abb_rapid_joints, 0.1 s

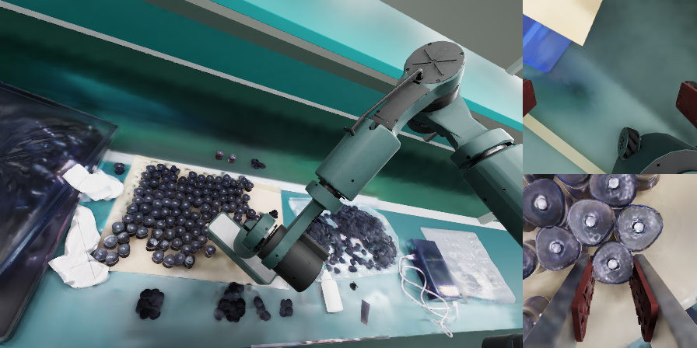R joints 41 84 124 112 64 -56 1, 545 -269 24, 13 -26 -96, -90 -44 0, 19. L joints -51 -97 106 -143 23 37 -24, 326 425 -103, 47 1 -88, 26 -96 13, 86. Base. Head -34 56. Camera 425 -22 577, 43 -56 -71, -43 -82 38
T_ROB_R: MoveAbsJ [41.5,83.8,123.9,111.6,63.6,-55.9,1.1], vmax, fine, tool0;
T_ROB_R: g_MoveTo 19.1;
T_ROB_L: MoveAbsJ [-51.2,-97.3,105.5,-142.6,22.7,37.2,-23.8], vmax, fine, tool0;
T_ROB_L: g_MoveTo 86.0;
Set_base [0.0,0.0,0.0];
Set_head [-34.3,56.0];

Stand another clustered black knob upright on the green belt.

T_ROB_R: MoveAbsJ [41.5,84.1,124.0,111.7,64.0,-56.1,1.1], vmax, fine, tool0;
T_ROB_R: g_MoveTo 6.8;
Set_head [-34.2,56.1];
